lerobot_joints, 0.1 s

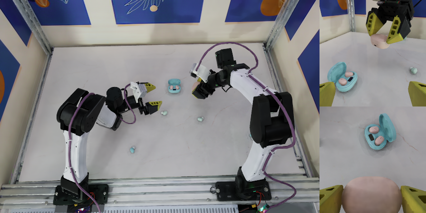R joints 9 105 77 -35 -29 -48, 416 -161 107, 31 54 -78, 89 -45 5, 60. L joints -22 123 45 76 49 1, 378 14 104, 32 -95 -3, -95 -32 3, 75. Camera -179 -1 959, 51 0 -86, -2 -100 -2
{"right_j1.pos": 9.1, "right_j2.pos": 105.0, "right_j3.pos": 76.6, "right_j4.pos": -34.7, "right_j5.pos": -28.6, "right_j6.pos": -48.2, "right_grip.pos": 64, "left_j1.pos": -21.9, "left_j2.pos": 123.1, "left_j3.pos": 45.2, "left_j4.pos": 76.0, "left_j5.pos": 49.2, "left_j6.pos": 0.7, "left_grip.pos": 80}

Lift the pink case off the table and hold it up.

{"right_j1.pos": 11.9, "right_j2.pos": 110.0, "right_j3.pos": 85.9, "right_j4.pos": -47.4, "right_j5.pos": -38.7, "right_j6.pos": -59.9, "right_grip.pos": 59, "left_j1.pos": -18.9, "left_j2.pos": 126.0, "left_j3.pos": 47.2, "left_j4.pos": 78.7, "left_j5.pos": 61.4, "left_j6.pos": 0.2, "left_grip.pos": 81}
